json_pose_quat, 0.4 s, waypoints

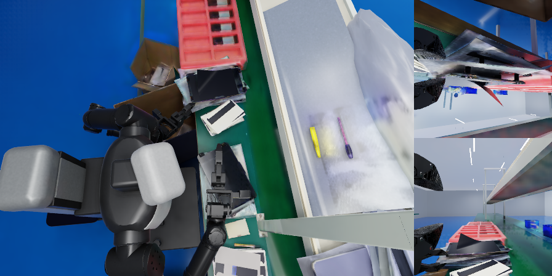R 303 154 308, 12 99 -1, 0 -1 -100, 54. L 207 498 69, 70 68 -22, 16 15 98, 32. Camera 226 -150 1214, 3 36 -93, 100 -9 0
{"right": {"position": [0.303, 0.154, 0.308], "rotation": [0.704, -0.708, 0.045, -0.042], "gripper": 0.054}, "left": {"position": [0.207, 0.498, 0.069], "rotation": [0.241, 0.303, 0.720, 0.576], "gripper": 0.032}}

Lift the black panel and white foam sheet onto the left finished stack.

{"right": {"rotation": [0.703, -0.708, 0.045, -0.043]}, "left": {"position": [0.157, 0.447, 0.090], "rotation": [0.246, 0.302, 0.717, 0.578], "gripper": 0.040}}
